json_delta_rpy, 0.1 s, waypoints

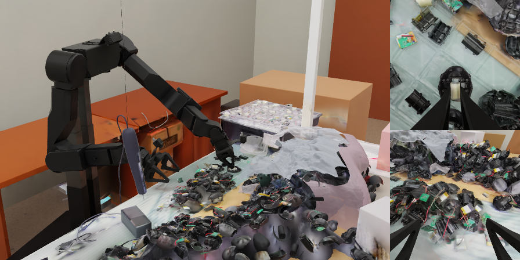R 440 -229 85, 94 -1 -35, 0 -100 3, 99. L 596 36 31, 41 13 -90, 32 -95 1, 14. Camera 1032 -1606 804, -32 88 -34, 94 34 0

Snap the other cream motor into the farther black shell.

{"right": {"position": {"x": 0.0, "y": 0.2, "z": 0.0}}, "left": {"position": {"x": 0.3, "y": -0.8, "z": -0.1}, "rotation": {"roll": -0.2, "pitch": 0.5, "yaw": -0.2}, "grip": 0.00}}
